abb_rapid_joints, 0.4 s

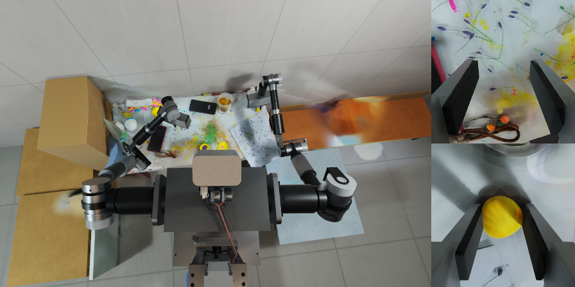R joints 139 -92 -99 -64 1 114 -2, 559 -263 25, -1 -9 -100, 17 -98 8, 23. L joints -116 -88 140 -115 -27 128 -45, 413 204 107, 0 0 -100, -33 -94 0, 32. Camera -40 8 1227, 30 -1 -95, -1 -100 0
T_ROB_R: MoveAbsJ [139.0,-91.7,-98.9,-64.4,0.8,114.4,-2.4], vmax, fine, tool0;
T_ROB_R: g_MoveTo 23.5;
T_ROB_L: MoveAbsJ [-116.4,-88.1,140.1,-115.1,-27.1,128.0,-44.5], vmax, fine, tool0;
T_ROB_L: g_MoveTo 32.5;

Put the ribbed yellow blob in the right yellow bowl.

T_ROB_R: MoveAbsJ [139.7,-91.7,-98.9,-66.3,1.0,116.3,-2.6], vmax, fine, tool0;
T_ROB_R: g_MoveTo 18.1;
T_ROB_L: g_MoveTo 30.2;
